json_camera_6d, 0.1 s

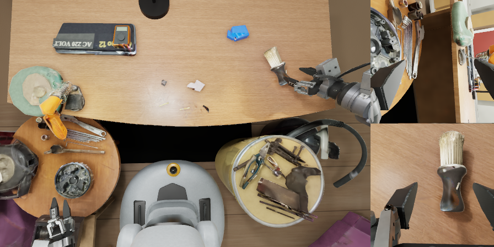R 373 -171 637, -37 -51 77, 87 -49 9, 67. L -428 264 632, -35 -85 39, 14 -46 -88, 81. Camera 871, 5 -7 -100
{"right": {"position": [0.373, -0.171, 0.637], "rotation": [-0.336, -0.703, -0.626, 0.867, -0.491, 0.086], "gripper": 0.067}, "left": {"position": [-0.428, 0.264, 0.632], "rotation": [-0.925, 0.258, -0.279, 0.138, -0.456, -0.879], "gripper": 0.081}}

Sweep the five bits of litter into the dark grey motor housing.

{"right": {"position": [0.377, -0.179, 0.639], "rotation": [-0.366, -0.734, -0.572, 0.867, -0.492, 0.075], "gripper": 0.066}, "left": {"position": [-0.431, 0.316, 0.674], "rotation": [-0.900, 0.411, -0.146, -0.083, -0.491, -0.867], "gripper": 0.080}}
